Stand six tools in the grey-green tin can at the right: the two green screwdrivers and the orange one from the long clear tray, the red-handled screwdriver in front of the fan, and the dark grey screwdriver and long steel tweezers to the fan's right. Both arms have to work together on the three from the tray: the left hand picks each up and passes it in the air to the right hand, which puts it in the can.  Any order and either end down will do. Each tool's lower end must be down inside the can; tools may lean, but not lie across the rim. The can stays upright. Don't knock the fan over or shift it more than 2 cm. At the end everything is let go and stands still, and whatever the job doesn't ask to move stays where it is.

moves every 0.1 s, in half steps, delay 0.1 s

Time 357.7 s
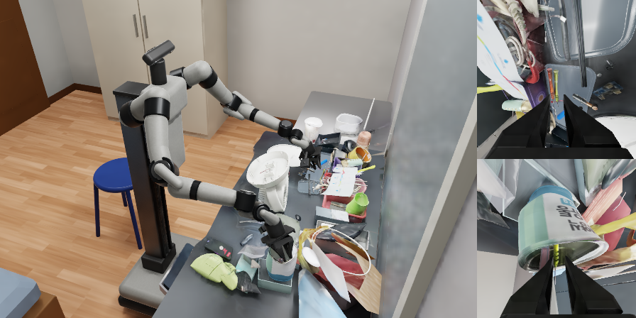C534 R540747467537586465585484550020e438685505 L591767624547588493419546536023e488700663

R503502509
R503504509
R503502508
R502502506
hold
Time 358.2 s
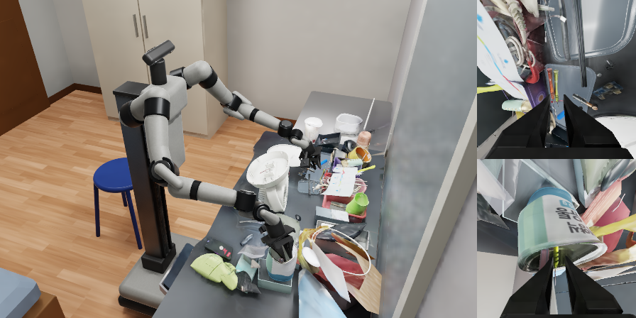C534 R540747468537586465585484550020e438686505 L591767624547588493419546536023e488700663

hold
R491476510
R483452519
R461418522502506499500
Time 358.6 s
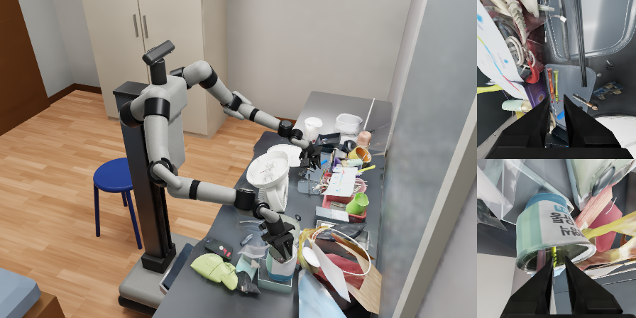C534 R540745471539586468584482551020e435685504 L591767624547588493419546536023e488700663

R444398522504512499500
R435422527516526498500
R435456531528538496500
R439498536533542497500
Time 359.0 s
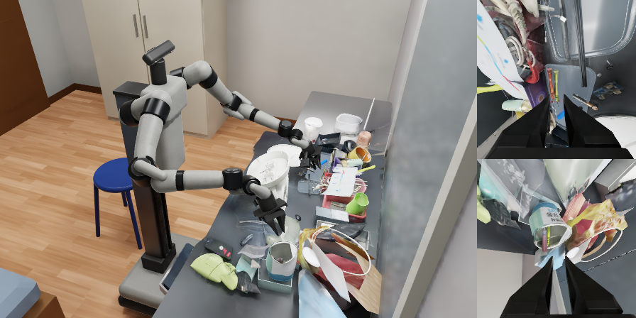C534 R533726480539588472588473538020e423680498 L591767624547588493419546536023e488700663

R445516536535542496500
R451520534534542494500
R452512534534542494500
R454510537536542494500
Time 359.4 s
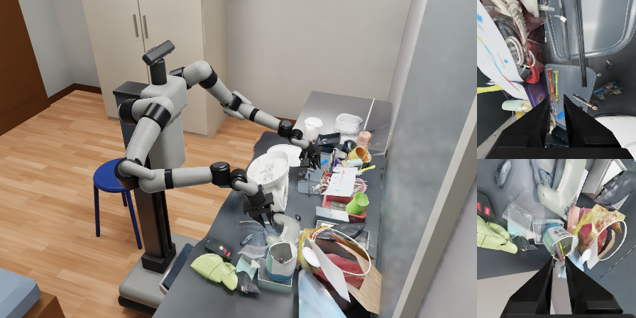C534 R523728488537592484593463501020e413680496 L591767624547588493419546536023e488700663

R456510539535542492500e460516501
R456514539533540493500e461522505
R458518542536540494500
R459522546536540494500
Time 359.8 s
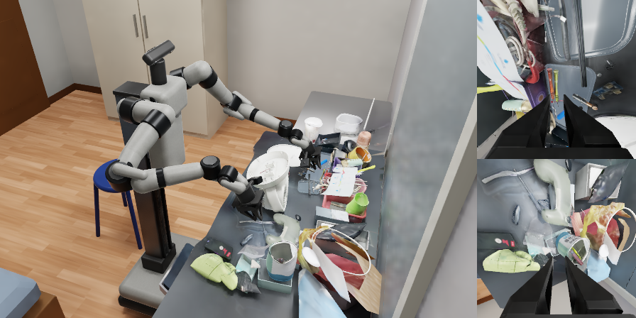C534 R515728496541591497585461464020e405684497 L591767624547588493419546536023e488700663

R464522549535540492500
R470534559537540491500
R474540564539540491500
R480546571539540491505
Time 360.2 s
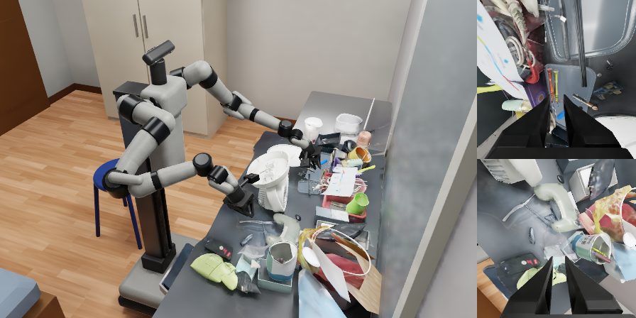C534 R509733506547588506567469432020e400694500 L591767624547588493419546536023e488700663

R487550570538542489505
R488558570533540493506
R492566575535540492500
R496574592541540490505
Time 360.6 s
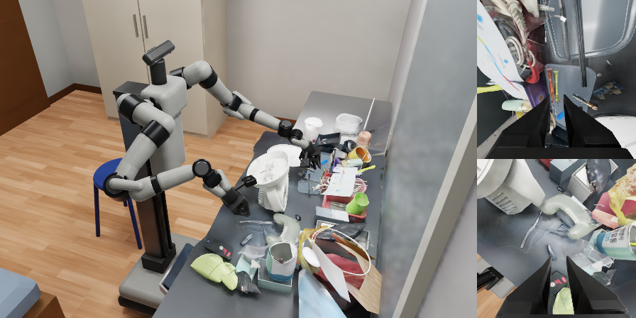C534 R507744520557582512541485410026e398704507 L591767624547588493419546536023e488700663

R498574590541542490500
R498572585539542491505
R497572577537542491500
R500556559529532492500e477542593
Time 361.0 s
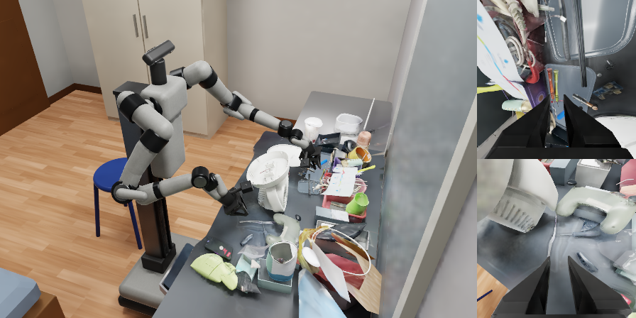C534 R506758538566573516513510401030e394724529 L591767624547588493419546536023e488700663

R497540541521524495500e483522561
R502516516509512497500
R502504506
hold
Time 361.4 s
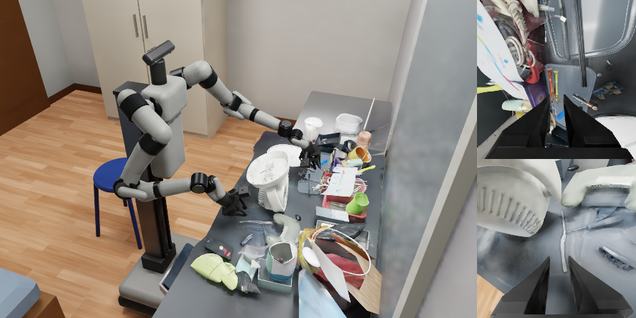C534 R506765545570569515500521402031e391730542 L591767624547588493419546536023e488700663

hold
hold
R514514497 L506508498501498502500
R527528499 L511518496
R534532499 L514522493499498504500
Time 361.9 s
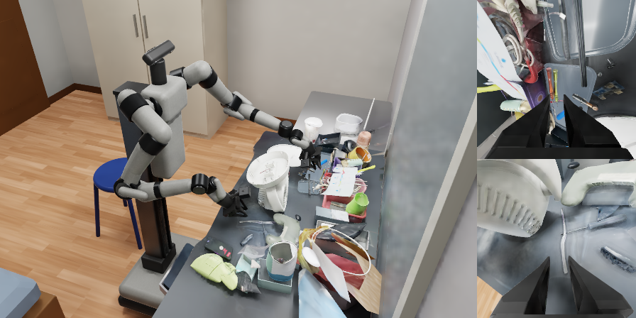C534 R507768545570569516500522402031e392730542 L592768625547588494419546536023e488700662

R537526496 L515518488498498505500
R527526497 L518514490499498504500
R515524501 L518512490
R508518499 L511506490
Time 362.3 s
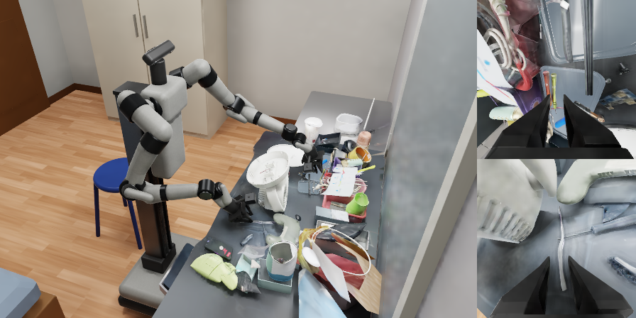C534 R512774545570570515499521402031e397730541 L594773624543590495416542535023e491699655

R504514501 L506498492
R504506501 L503496497
R503500503 L504496499
L504496499
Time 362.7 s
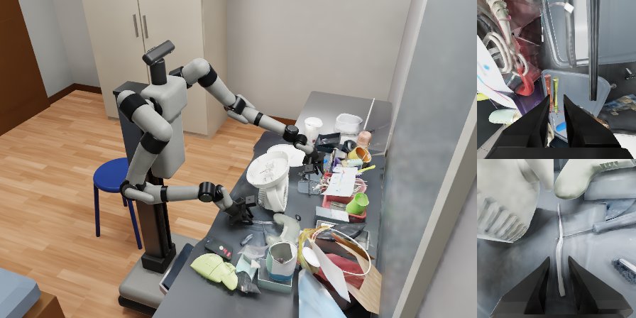C534 R512776545571569514499521402031e397730541 L595774623543590494416542535023e492699652

L504496499
hold
hold
hold
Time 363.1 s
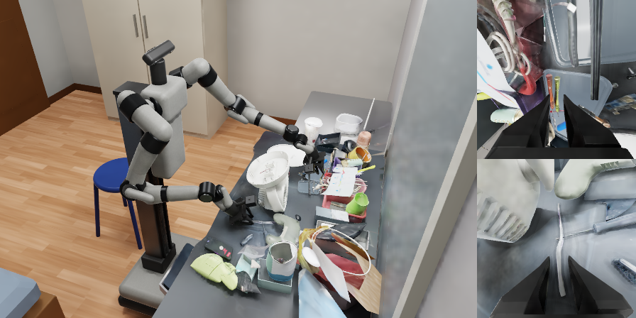C534 R512776545571569515499521402031e397730541 L595773623544590494417543535023e493698652

hold
hold
R502502499500500500495 L502504499
R502504499500500500495 L505506496
R500502500500500500490 L504508494499500503495
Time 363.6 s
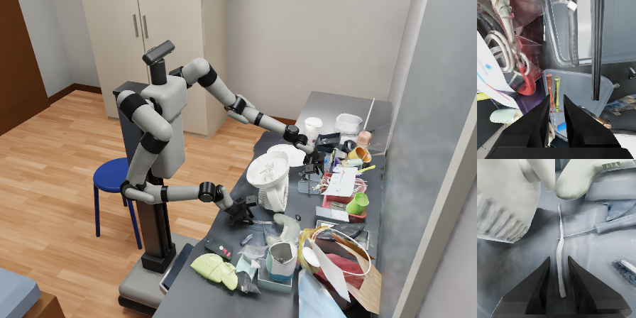C534 R513777545571569515500521402028e397730541 L596774623544590494417543535023e493698651

R498502501500500500494 L506508492498500501495
L506504494500500500492
L504506494500500500495
L503504497
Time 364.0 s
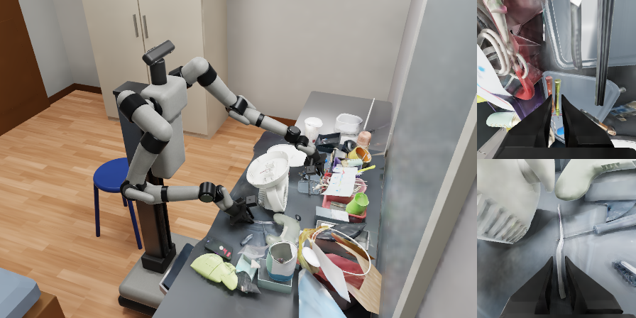C534 R513777545571569515500521402020e397731541 L597776623543590494416542535014e494697647

L501504497
L499504498
L498506501
L496506501
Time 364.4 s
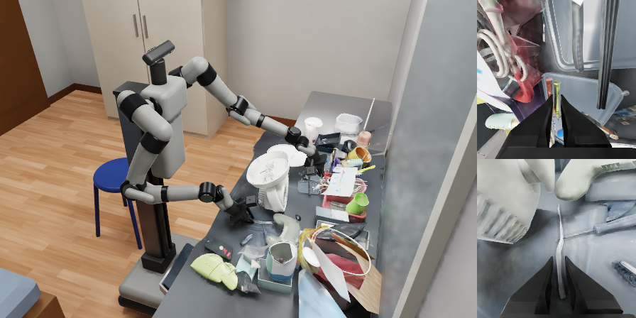C534 R513777545571569515500521402020e397731541 L597776622543590494416543534013e495697646

L494508502
L494510502
L496508499
L494510502
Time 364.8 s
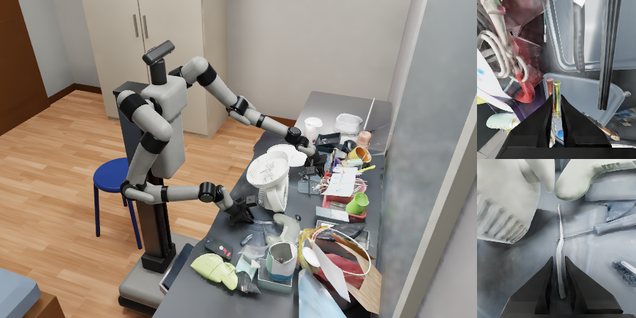C534 R513777545571569515500521402020e397731541 L597776622544590494417543534013e495697645

L492512503
R500500500500500500495 L492512503501500502495
R500498500500500500495 L492512503501500502495
R500500500500500500491 L492510503501500502495
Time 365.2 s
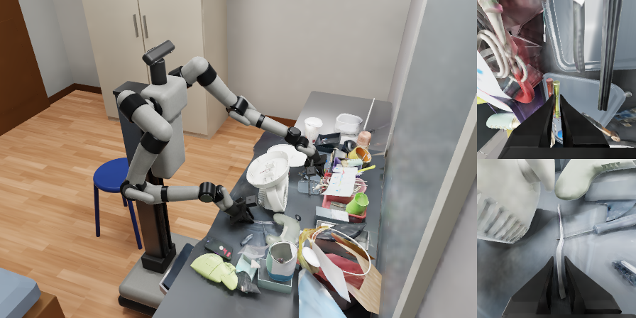C534 R513777545571569515500521402017e397731541 L597776622544589494417544535010e495697645

R500500500500500500492 L492510503501500502495
R500500500500500500494 L492510503501500502495
R500500500500500500495 L492510503501500502505
R500500500500500500495 L492508501
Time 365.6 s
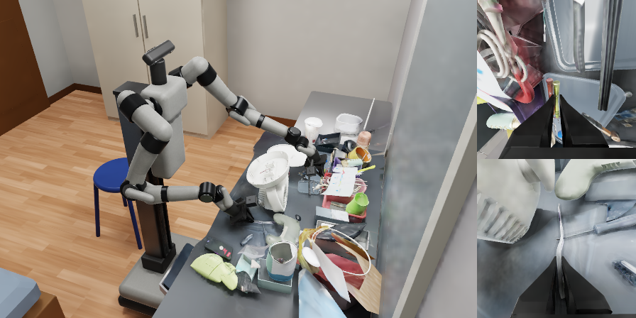C534 R513777545571569515500521402008e397731541 L597776622544589494417544535010e495697645

R500500500500500500495 L494508500
R500500500500500500505 L494510500
L494506502
L495506504
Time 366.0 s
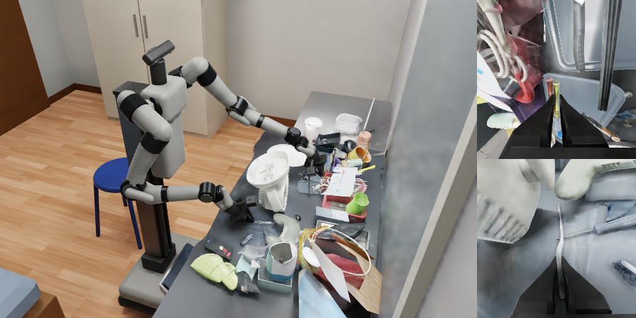C534 R513777545571569515500521402008e397731541 L597776622545589494417544535010e495697646

L496506499
L496506499
L496506506
L496506506
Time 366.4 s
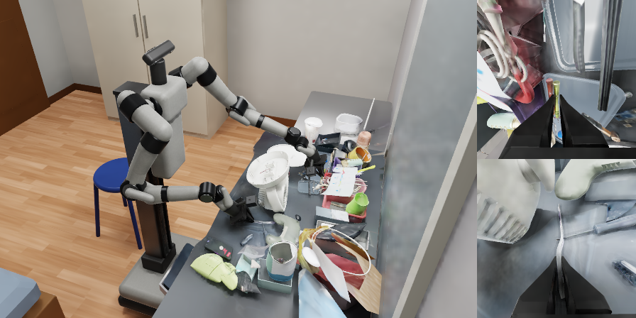C534 R513777545571569515500521402008e396730541 L597776622545589494417544535010e495697646

L496506501
L496506499
L497504503
L498504505
L497504503
L497506503
R478488499 L497492503
R456476501 L496480506
R421476494499500504500 L497480503
R402480492500500506500 L506474506
R424450471497496522500 L500470483493500498500
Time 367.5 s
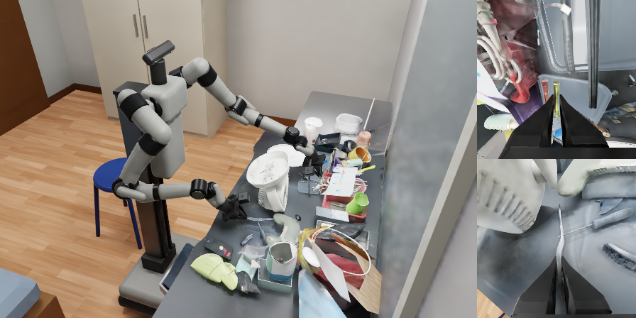C534 R503771544571569515500521402008e390729540 L595776623542591494416541535010e493699650

R458418460497490535500 L492472460487500500500
R501376432488488532500 L490450465489500498500
R511374422482484532500 L490430476492500496500
R522390437479474520500e597452413 L496400499500512489500
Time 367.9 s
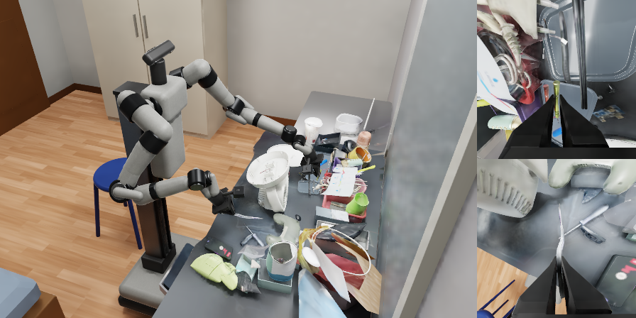C534 R493756535550585517502518402008e393722526 L591772617540591489415541532010e490700656

R534408439474462509500 L502382516507520483500
R530430434465456504500 L505366528515532476500
R530442441466456499500 L504362530519542470500
R526448434461456499500 L501362527519546470500
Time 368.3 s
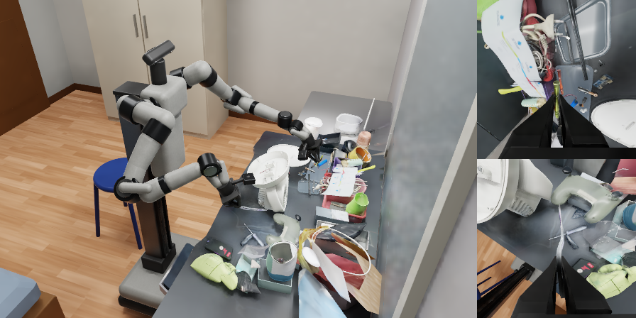C534 R499740526541590515528503404008e406702506 L589751620547587487426547548010e487694671

R530446434463454498500e514316442 L503360527518544468500
R533440436465454495500e510346469 L498364513518544466500
R534434433466456493500 L498360501515546465500
R538436438466456495500 L489374481516548467500
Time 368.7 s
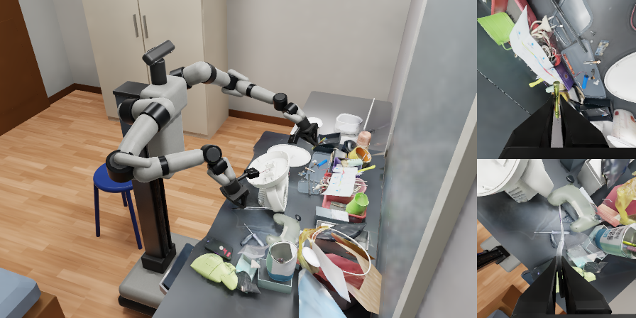C534 R505732516539592508558483420008e408671494 L585732624556580481454549574010e483681684

R531448444468456499500 L484386472516546467500
R534450446468458499500 L478396455515548465500
R537452443468458499500 L473402446515550465500
R538456440467458503500e510472503 L466414433516550467500
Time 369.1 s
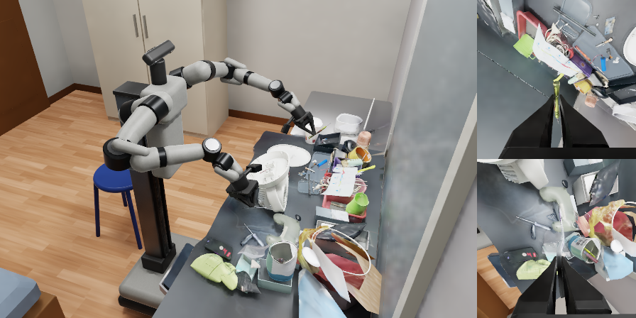C534 R512722505539592500579467449008e408660494 L580715619563572470490546588010e481670690

R538460438466458506500e514480504 L460420423516548467500
R547456439467458503500 L456428410514550468500
R552456442467458503500 L449434403515550469500
R551464440466460506500 L449438401513550470500
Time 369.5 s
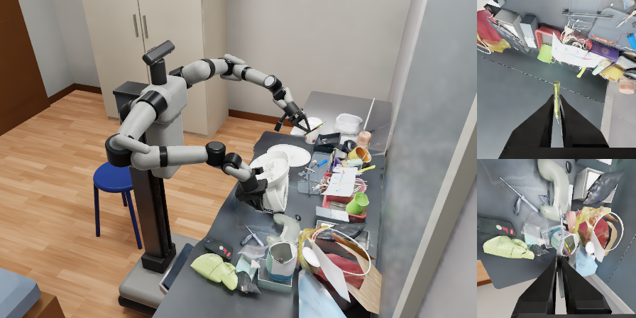C534 R519715492536593490591463484008e411658495 L571705605564564457528532590010e481667690

R552466442467460507500 L441440391513552470500
R552462442467460507500 L444444395513552470500
R552460442466460506500 L441442393513552470500
R553460445466460506500 L442440395513552470500
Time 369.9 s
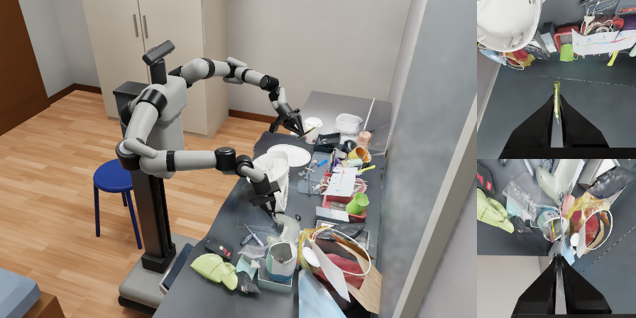C534 R528710479534591477593470521008e419661495 L561699587558559444561515578010e485669685

R552464448468462507500 L438438395511552471500
R544468463476470504500 L440438396511550471500
R537472479485478501500 L440442400511550471500
R524480496493488498500 L453448421508540476500
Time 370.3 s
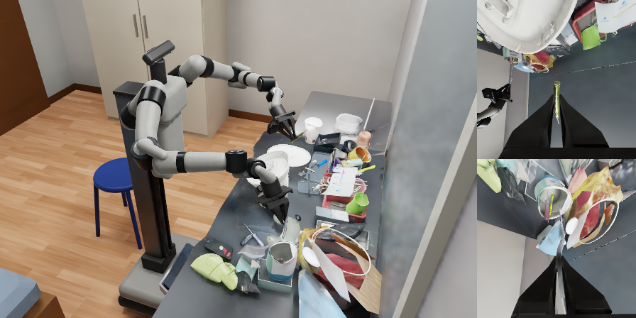C534 R535705468535588466587483547008e429662498 L549693568546557431585496553010e491671677

R513486502 L468456444506528481500
R508490504 L486468471502514489500e509474484
R508492504 L493476487500506494500e503478497
R508490504 L498478494
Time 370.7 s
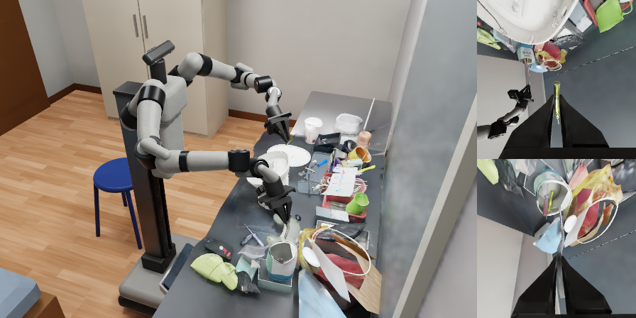C534 R537704467535587466585485550008e432662499 L544689559540556427591486539010e494670671

R508492504 L496478495
R505494502 L496480495
R503498501 L496480495
L497484497
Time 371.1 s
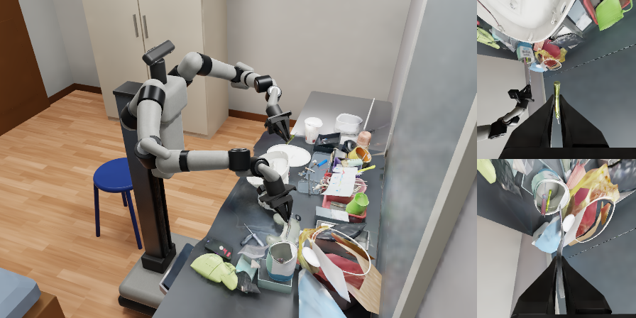C534 R537704468537587466585484550008e432662499 L544688559540555427591486539010e495669671

L497492499
L497494499
L497494499
hold
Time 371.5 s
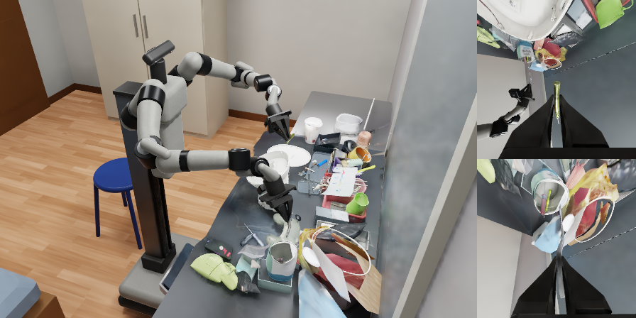C534 R538703468537586466585483550008e432662499 L544687559540555427591485538010e495668671

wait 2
R501526496500498500500
R501550491500494500500
R497584492503494503500
R495604498504496505500
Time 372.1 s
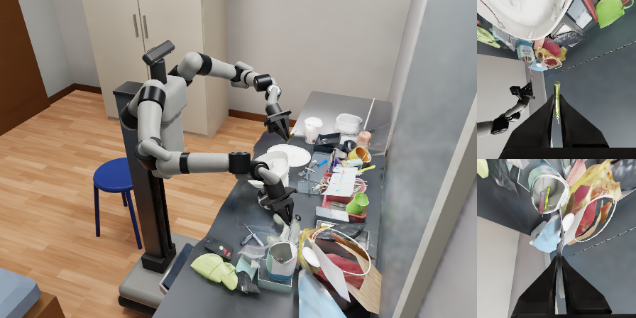C534 R538708466539585466584482552008e432664499 L544687559540555426591485538010e495668671

R497606503
R498604507
R496590506
R496574506
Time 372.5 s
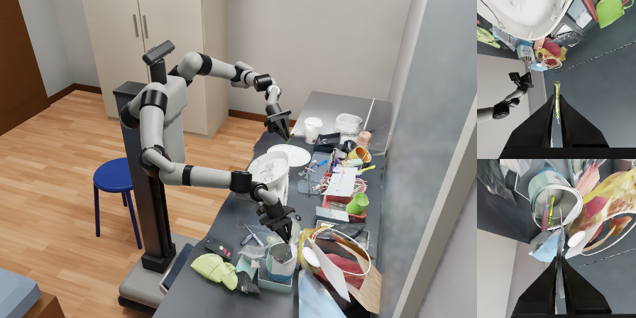C534 R538726466539586467583483553008e434671500 L544687559540555426591485538010e495668671

R498552505
R499542504
R499528504501500502514
R497518503501500502513
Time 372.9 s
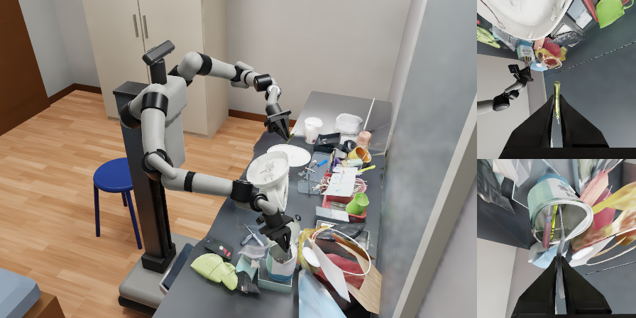C534 R538734466539586467583483553010e435675501 L544687559540555426591485538010e495668671

R497508503501500502509
R497508503
R496508501
R496508501
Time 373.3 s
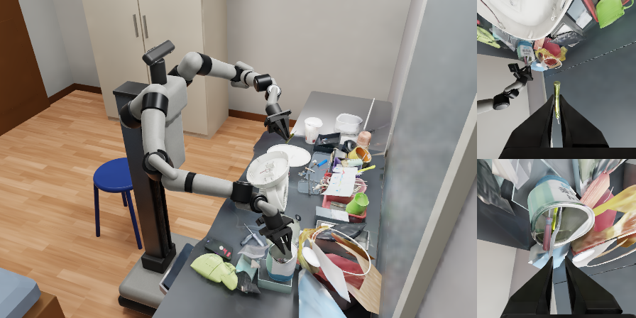C534 R538735466539586467583483553019e435676501 L544687559540555426591485538010e495668671

R497506503
R499506503
R499504503
hold
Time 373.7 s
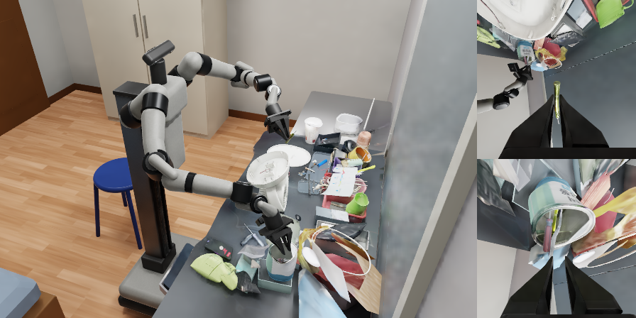C534 R538736466538586467583483553019e434676501 L544687559540555426591485538010e495668671

R490476508
R480452515
R469412526499498498500
R459388529499496498500
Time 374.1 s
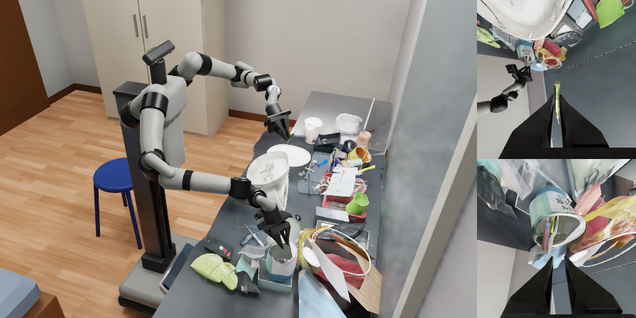C534 R536731471539587470582482554019e431673499 L544687559540555426591485538010e495668671

R469384551504486492500
R483392567507478489500
R496410591512468485505
R507418604515460482505
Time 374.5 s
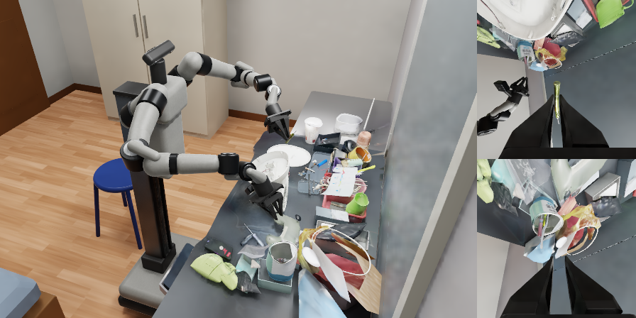C534 R532710484547586479574475562020e421662496 L544687559540555426591485538010e495668671

R511422609517456481506e489488498
R512420608517458481500e499496498
R512424614519458481505
R512432619519456483500
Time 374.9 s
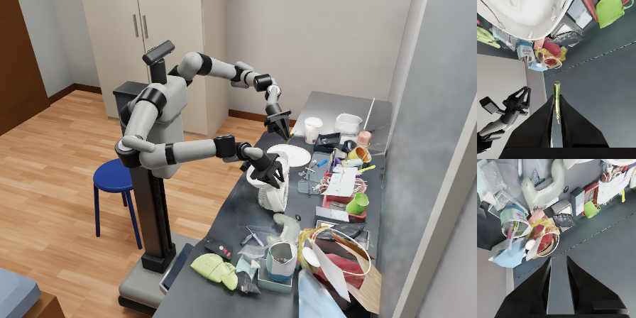C534 R534695506560580504549459577026e419659495 L544687559540555426591485538010e495668671

R515422622521454480500
R516412619520456478500
R515418616519458481505
R514422614519458481505
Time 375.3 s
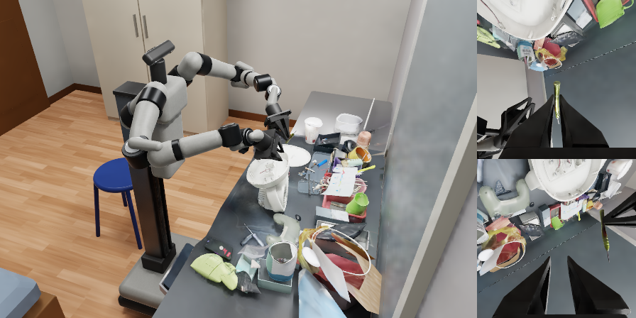C534 R536682529563570534518444581029e424660496 L544687559540555426591485538010e495668671

R511436592516466484500
R508450565511476488500
R505474528504490492500
R503486509
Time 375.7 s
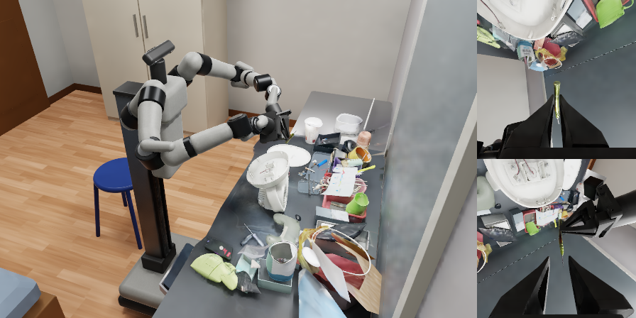C534 R538672546559560553497436577032e432663499 L544687559540555426591485538010e495668671

R502494499
R500492500
R500492500
R500494500
R500496500
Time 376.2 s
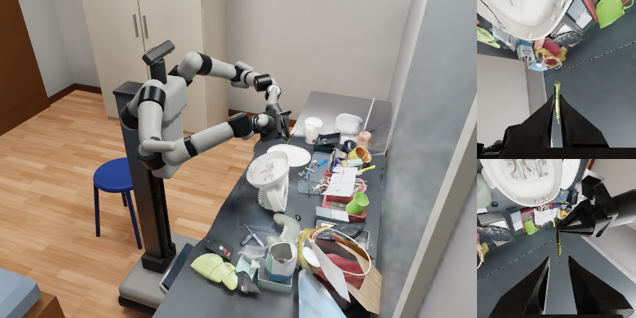C534 R538671546560560554496436577032e433663499 L544687559540555426591485538010e495668671

hold
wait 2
R515508507
R529518517
R537524527
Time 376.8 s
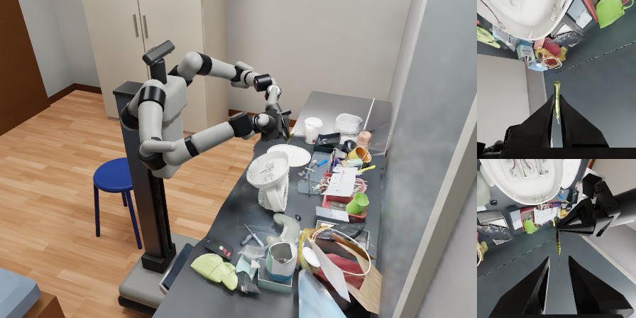C534 R539671547561559553495436577032e434664499 L544687559540555426591485538010e495668671

R534530530
R528526526500498500495
R522524522500498500495
R513518512501500502490
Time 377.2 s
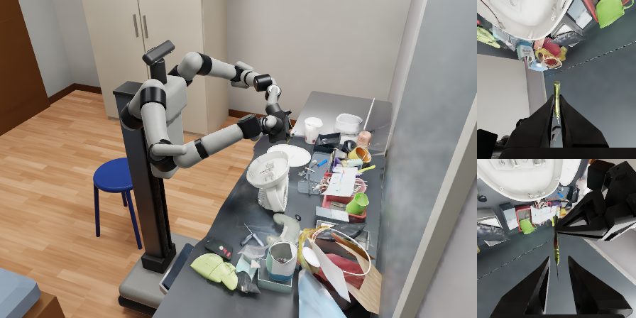C534 R546675551561559553494437577029e440668502 L544687559540555426591485538010e495668671

R503512508501500502490
R500506500501500502490
R499506498501500502491
R498504501501500502492
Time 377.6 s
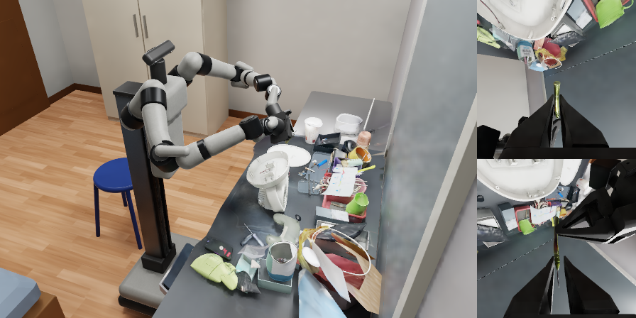C534 R547677552561559553494437577014e442669503 L544687559540555427591485538010e495668671

R499504503501500502494
R499502503500498500495
R499502503501498502495
R499502503500500500495
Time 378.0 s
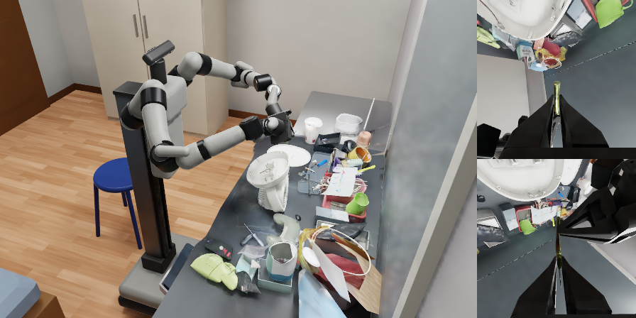C534 R547677552561559553494437577008e442669503 L544687559540555427591485538010e495668671

R499502504500500500505
hold
hold
hold
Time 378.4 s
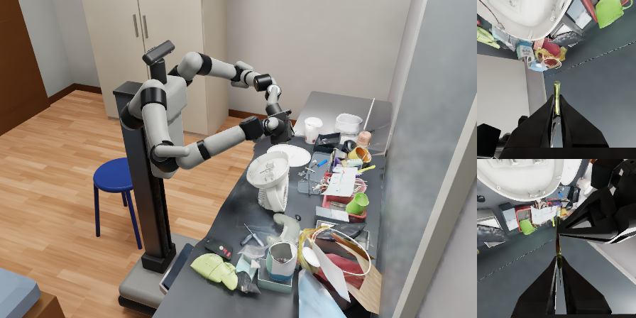C534 R547677552561559553495437577008e442669503 L544687559540555427591485538010e495668671

L502500499500500500518
L500502500500500500518
L500500500500500500512
R501500496
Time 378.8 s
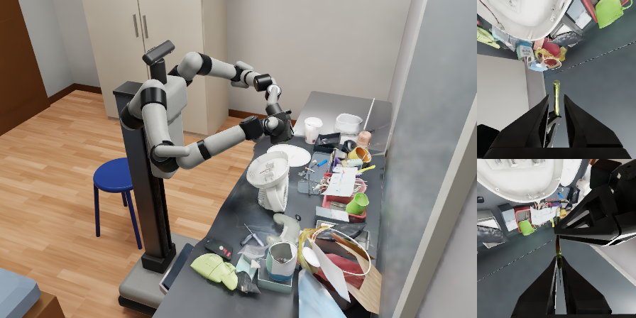C534 R547677553560559553494437577008e442669503 L544687559540555427591485538025e495668671

R501500496
R501500496
R501498496
L492486520
L480472541
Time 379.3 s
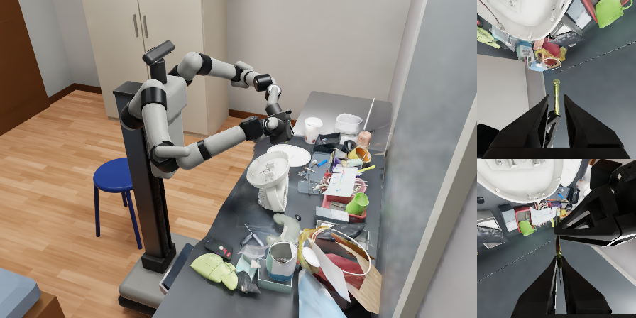C534 R547678553560559553494436577008e441669503 L543687559540555426591485538026e494667672

R500500470497508503500 L500474574494484506500
R497500444494516506500 L522492594490468514500
R495508400488528513500 L551528597488456521500
R494512373483536517500 L567544589485452524500e459472546
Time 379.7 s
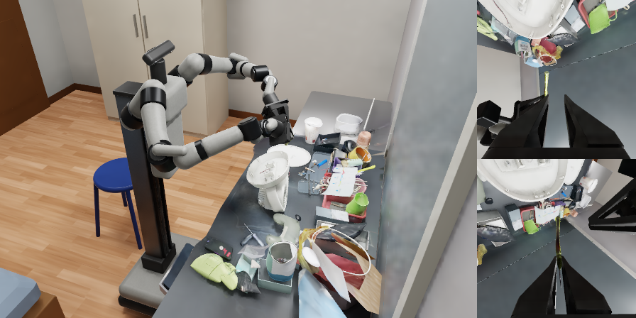C534 R546678547562562548501438578008e439667502 L544681572546553428586493550026e488662682

R492528361481542517500 L569548582483452525500e467476533
R486540369481542517500 L573548587485452524500
R482560377481540519500 L571548583483452525500
R482570381483540519500 L571550583481452526500
